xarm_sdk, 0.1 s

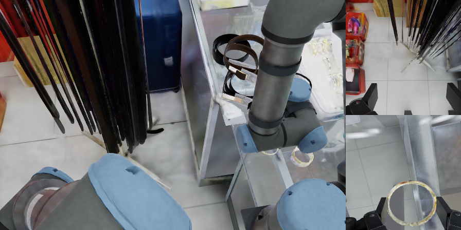R 335 -425 17, -1 0 -100, -17 -98 0, 65. L 377 370 608, 47 -2 -88, 0 -100 2, 88. Camera -152 -15 1032, 54 -9 -83, -16 -99 0
right.set_servo_cartesian([334.7, -425.1, 16.7, -180.0, 0.4, -10.0])
right.set_gripper_position(634)
left.set_servo_cartesian([376.7, 370.3, 608.4, 178.8, -28.0, 0.5])
left.set_gripper_position(849)

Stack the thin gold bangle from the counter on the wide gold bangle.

right.set_servo_cartesian([325.4, -440.8, 50.7, -179.9, 0.3, -9.9])
right.set_gripper_position(542)
left.set_gripper_position(850)
